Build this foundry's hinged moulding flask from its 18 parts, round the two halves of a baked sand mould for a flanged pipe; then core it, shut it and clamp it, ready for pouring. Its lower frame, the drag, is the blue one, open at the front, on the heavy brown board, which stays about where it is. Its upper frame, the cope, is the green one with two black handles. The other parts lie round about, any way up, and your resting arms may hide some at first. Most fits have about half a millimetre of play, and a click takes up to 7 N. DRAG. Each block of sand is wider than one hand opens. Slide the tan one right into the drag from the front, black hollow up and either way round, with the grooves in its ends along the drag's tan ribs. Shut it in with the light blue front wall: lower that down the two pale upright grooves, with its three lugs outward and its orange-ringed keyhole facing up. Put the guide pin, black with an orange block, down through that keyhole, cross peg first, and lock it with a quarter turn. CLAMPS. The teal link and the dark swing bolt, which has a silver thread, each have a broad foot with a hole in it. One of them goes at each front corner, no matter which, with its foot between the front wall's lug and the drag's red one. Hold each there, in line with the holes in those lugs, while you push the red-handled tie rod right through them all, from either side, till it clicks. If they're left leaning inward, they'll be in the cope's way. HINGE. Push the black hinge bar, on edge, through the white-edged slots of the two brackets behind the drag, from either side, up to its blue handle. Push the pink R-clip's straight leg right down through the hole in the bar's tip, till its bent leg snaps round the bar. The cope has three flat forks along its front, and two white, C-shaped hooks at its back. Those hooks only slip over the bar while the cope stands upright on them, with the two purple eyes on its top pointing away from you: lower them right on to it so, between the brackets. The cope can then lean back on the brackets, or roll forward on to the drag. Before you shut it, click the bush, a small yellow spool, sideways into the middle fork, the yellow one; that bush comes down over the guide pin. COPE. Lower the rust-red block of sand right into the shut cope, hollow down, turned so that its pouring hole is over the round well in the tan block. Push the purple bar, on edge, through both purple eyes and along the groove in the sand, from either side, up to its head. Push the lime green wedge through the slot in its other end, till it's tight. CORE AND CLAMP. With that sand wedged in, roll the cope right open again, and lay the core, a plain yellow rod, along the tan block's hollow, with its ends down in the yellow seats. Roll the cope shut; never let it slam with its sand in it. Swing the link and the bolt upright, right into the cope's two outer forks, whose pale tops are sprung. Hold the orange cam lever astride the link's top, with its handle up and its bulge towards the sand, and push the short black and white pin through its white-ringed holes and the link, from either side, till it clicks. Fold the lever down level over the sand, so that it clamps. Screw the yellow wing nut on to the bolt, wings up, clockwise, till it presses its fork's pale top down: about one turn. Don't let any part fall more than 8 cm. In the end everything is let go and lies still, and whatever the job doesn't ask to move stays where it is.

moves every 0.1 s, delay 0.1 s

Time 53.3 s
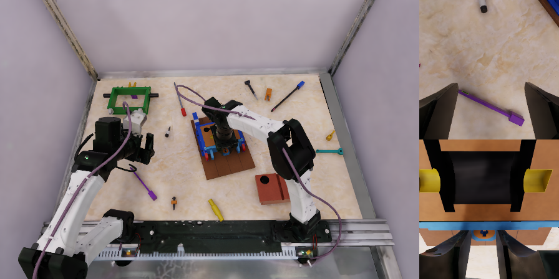C560 R504731365500599513597497525028 L434697351525567569593503463080

R500502501
R500502501
R500502501
R500502501
R500502501
R500502501
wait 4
R500502501500500499519
R500502501500500499519
R500502501500500499518
R500500502
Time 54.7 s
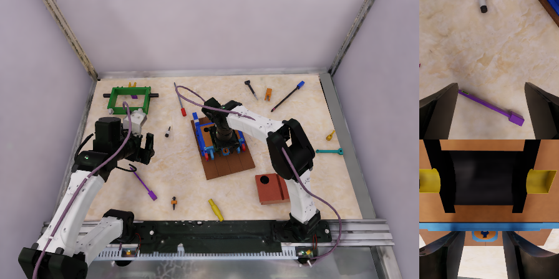C560 R504732365500599512597497525045 L434697351525567569593503463080

R500499503
R500498503
R500498503
R499493502
R499487501
R499476500
R499464499
R499465499
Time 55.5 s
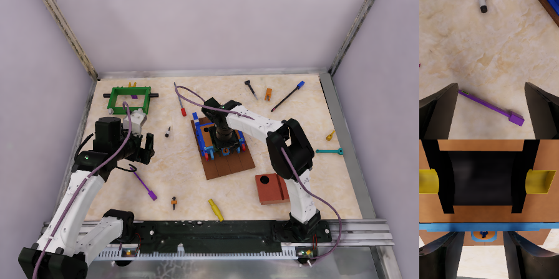C560 R504731365501599513597496525046 L434697351525567569593503463080

R501472495
R504481489
R504483488497501500500
R504483488497500500500
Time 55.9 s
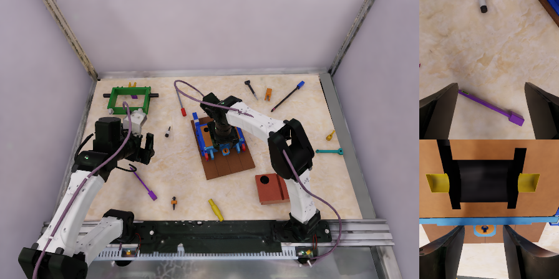C560 R503727368501599516597495525046 L434697351525567569593503463080

R503483488497500500500
R503484488497500501500
R501485491
R500487492
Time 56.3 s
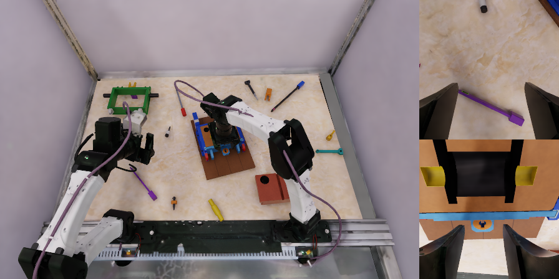C560 R505726366503599514597494525046 L434697351525567569593503463080

R498490495
R497495497
R497499498
R498502499
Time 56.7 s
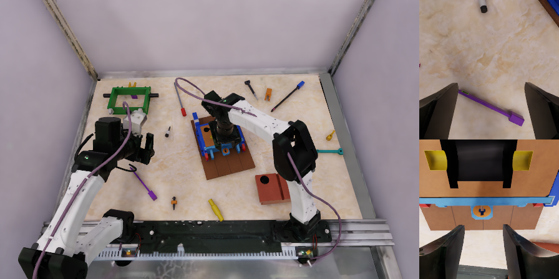C560 R505723365501599513597496525046 L434697351525567569593503463080

R498503499
R499503500
R499503500
R500502501
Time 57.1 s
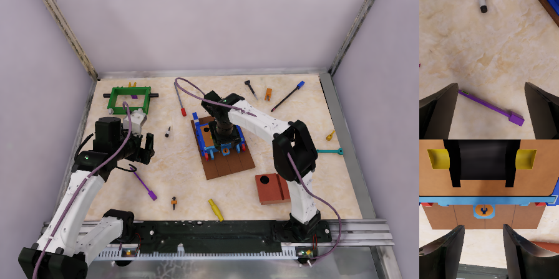C560 R504723365500599513597497525046 L434697351525567569593503463080

R500503501
R500502501
R500502501
R500502501
R490500490505501500491 L498501505499504501500
R481498479510503501491 L497502509498509502500
R474496471515504501493 L496503513498514502500
R471492469518505503500 L496500516498517503500
R470489476521507504500 L498496516499520502500
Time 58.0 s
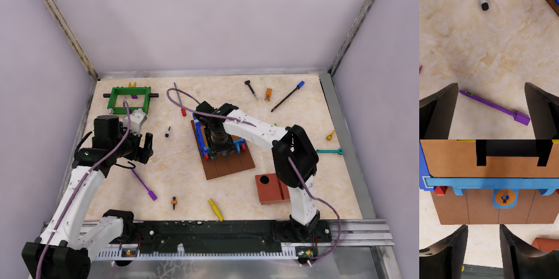C560 R498723356500598518596495526037 L432700353527570566591503459080

R473492482521509504500 L499493515500521502500
R474496482522510503500 L499492513501521501500
R474499481522510503500 L499494512500522502500
R475499481522510503500 L500496510498521502500
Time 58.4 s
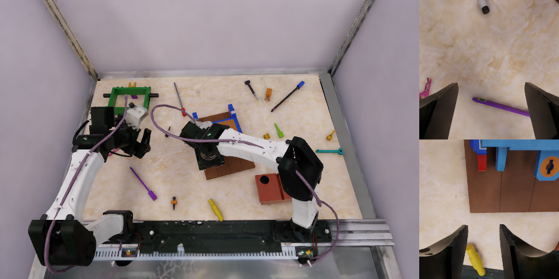C560 R488721345497594534597495523037 L430701359535573559583505445080

R475498481522510504500 L500497510498522501500
R475498482523511505500 L499497510497521501500
R476500483523511504500 L498498508497521501500
R476503483523511503500 L499498508497521501500
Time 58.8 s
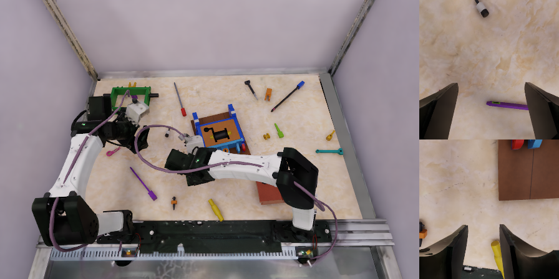C560 R478720333494586551598496519037 L427702364542576550571506430080

R476508483523511502500 L499498507497521500500
R475511484522511502500 L499498506497520500500
R475510484523511502500 L499498506496520500500
R476508484523510502500 L499498505496520500500
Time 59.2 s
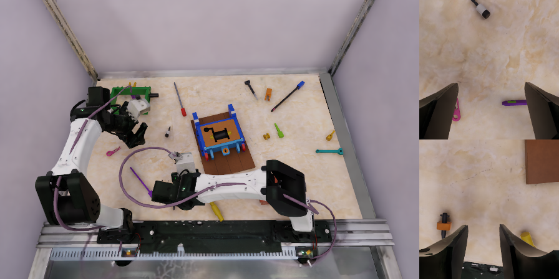C560 R469723323493578563599497514037 L425702369547578541560507420080

R479507486523510501500 L499498504495519499500
R489505493519508499500 L500498500496515498500
R495505497517508498500 L502498495496510497500
R498503501516507498500 L504496491497506496500
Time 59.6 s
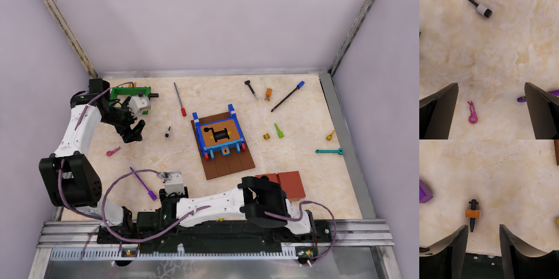C560 R460726314494567574600501507037 L424703373550581532546506411080

R497502501516506497500 L505494492497504496500
R498504499515504496500 L504494494498503496500
R500505499513503495500 L504494495498502496500
R503504502512502495500 L504495495498501496500
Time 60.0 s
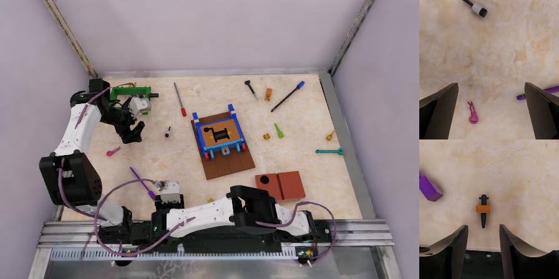C560 R456726311496562578600503503037 L424703372551581530544506410080

R503502504512502495500 L503498496498500497500
R503502504511501495500 L502500497
R501502503511501495500
R502503503511501495500
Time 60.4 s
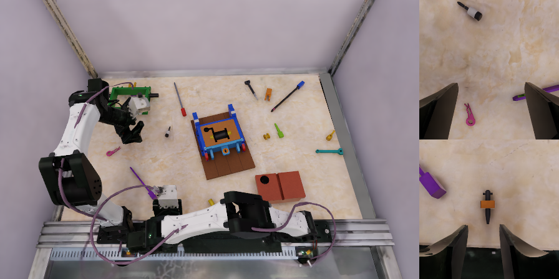C560 R455727309497559581600504501037 L425702370554579528543503410080

R503502505510500495500
R506502507509500494500
R507501508508500494500
R507500509508500494500
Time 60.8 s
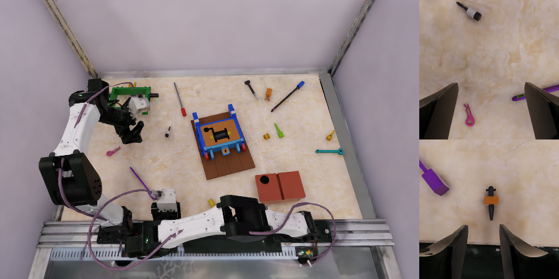C560 R454728308498557582600505500037 L425702370554579528543503410080

R506501509508499494500
R506502509508499494500
R505502507507499494500
R504501505505499496500
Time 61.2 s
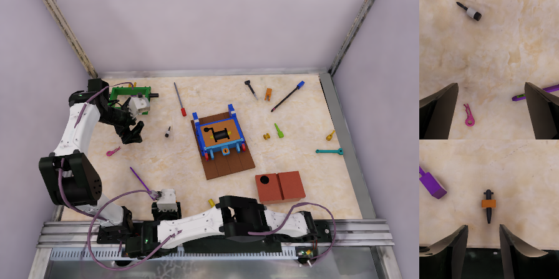C560 R455728309499554584600502500037 L425702370554579528543503410080

R502499503503499498500
R500497501
R500497500
hold
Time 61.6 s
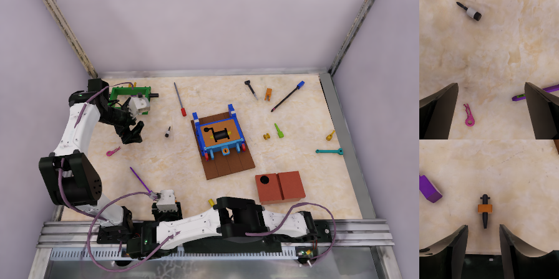C560 R456728310500551586600499501037 L425702370554579528543503410080

hold
hold
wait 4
R501507505
R501513510
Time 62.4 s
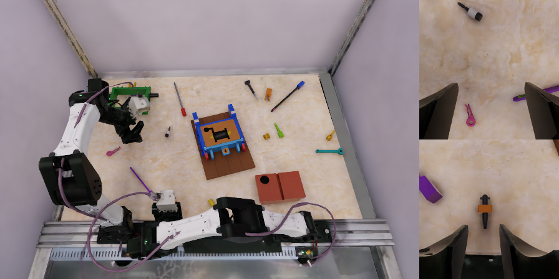C560 R456729310500550586600499501037 L425702371554579529543503410080

R500516513498500501500
R495511514498501503500
R492506515498501504500
R492504514498501504500
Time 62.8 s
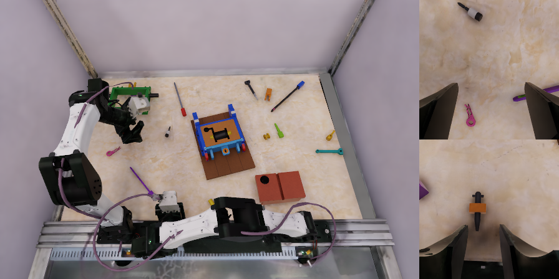C560 R457734312500550586600496502037 L425702371554579529543503410080

R495505512498501503500
R495503510498501503500
R495502509498501504500
R496504510498501503500
